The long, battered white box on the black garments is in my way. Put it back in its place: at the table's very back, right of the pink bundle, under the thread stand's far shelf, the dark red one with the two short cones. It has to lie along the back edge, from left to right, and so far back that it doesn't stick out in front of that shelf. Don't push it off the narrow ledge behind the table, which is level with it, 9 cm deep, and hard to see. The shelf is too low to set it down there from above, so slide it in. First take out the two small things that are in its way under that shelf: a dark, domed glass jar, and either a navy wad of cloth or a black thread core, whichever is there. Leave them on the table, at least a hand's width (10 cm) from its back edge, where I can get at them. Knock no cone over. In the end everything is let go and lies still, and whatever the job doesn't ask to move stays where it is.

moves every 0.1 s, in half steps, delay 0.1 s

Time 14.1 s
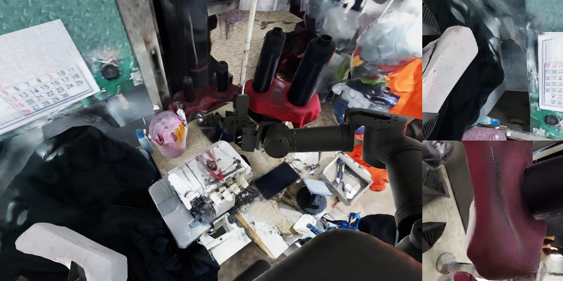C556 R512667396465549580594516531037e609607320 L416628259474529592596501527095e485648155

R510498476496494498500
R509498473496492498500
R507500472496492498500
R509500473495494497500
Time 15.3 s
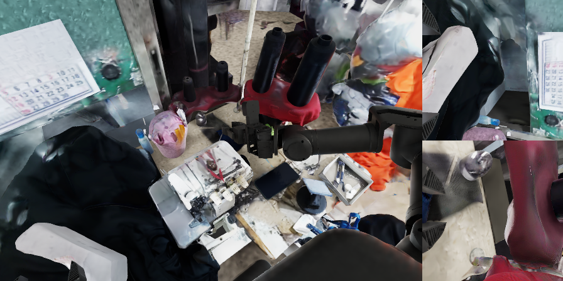C556 R519668379458559569590515542037e621600316 L416628259474529592596501527095e485648155

R513496475495496497500
R514496476495496497500
R514496478495496497500
R514496478495496497500
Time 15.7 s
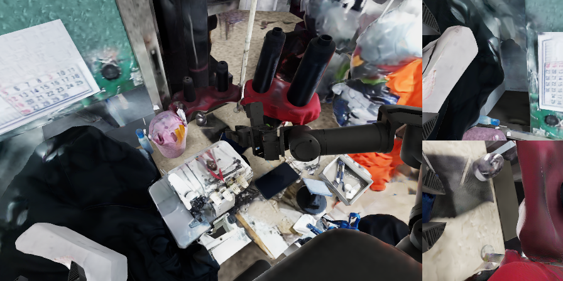C556 R522668374458563565589514543036e625598314 L416628259474529592596501527095e485648155

R514496478496496498500
R515496479496498498500
R519498480
R520498483497500496500
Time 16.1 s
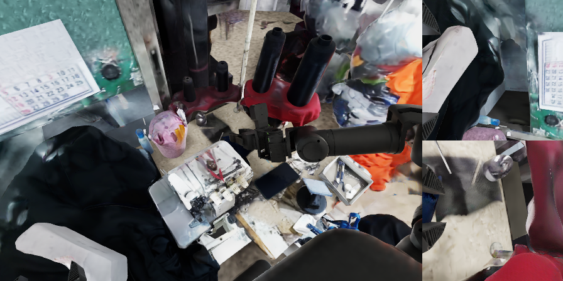C556 R526667370458565563589514544036e628595312 L416628259474529592596501527095e485648155

R513500488
R511498492498502499500
R513498491
R516498490498502499500
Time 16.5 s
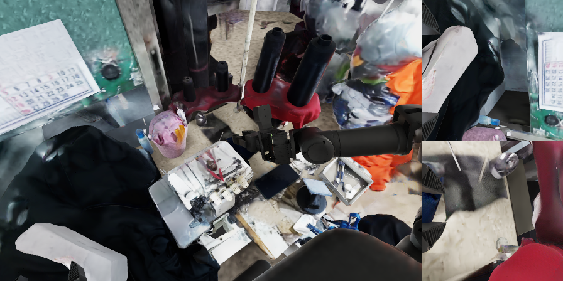C556 R529667368460567563589514543036e630594311 L416628259474529592596501527095e485648155

R514498489
R513498491500502500500
R513500493
R510500494498502499500
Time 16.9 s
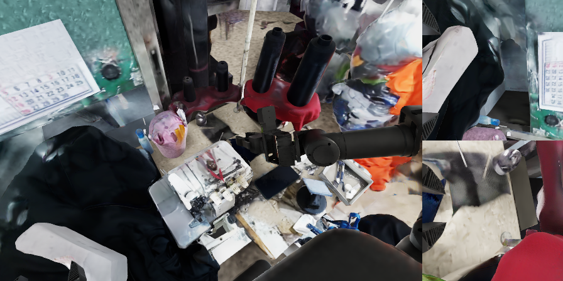C556 R532667366461567563590514542036e632593309 L416628259474529592596501527095e485648155

R510500494
R507498495
R509498496
R506498496502502501500
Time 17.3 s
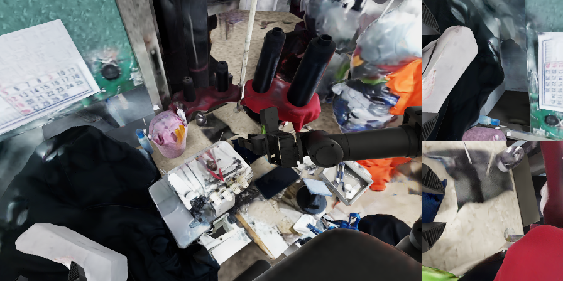C556 R534667365462568562590513541036e634592308 L416628259474529592596501527095e485648155

R506498496
R504500496
R505500498
R504498497
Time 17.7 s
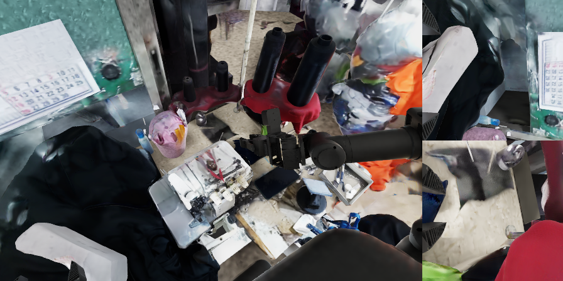C556 R535667364462568563591513540036e635592308 L416628259474529592596501527095e485648155

R504498497
R504498497
R503498499500502500500
R503498499
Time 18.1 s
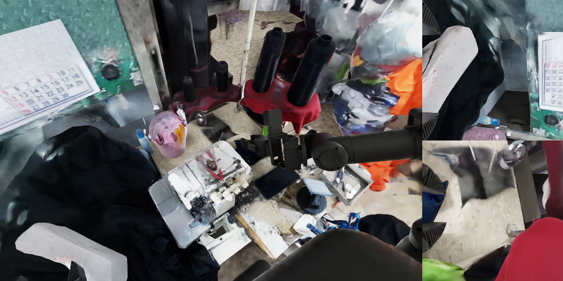C556 R536667364463568563591513539036e635591307 L416628259474529592596501527095e485648155

R502500496
R504500497
R504498497
R504498497
